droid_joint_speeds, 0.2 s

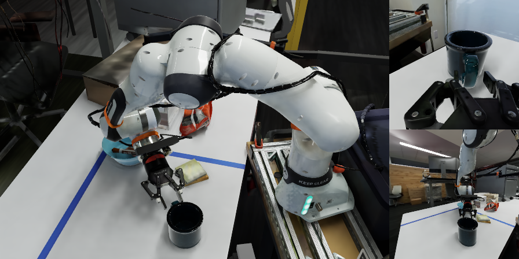R joints -3 56 -30 -108 55 80 1, 48 369 56, -88 -31 -35, -33 94 0, 51. Camera -671 390 987, 74 -9 -66, -12 -99 0

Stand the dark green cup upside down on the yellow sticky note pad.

[0.03, 0.02, 0.02, -0.03, 0.02, 0.04, 0.00, 0.42]
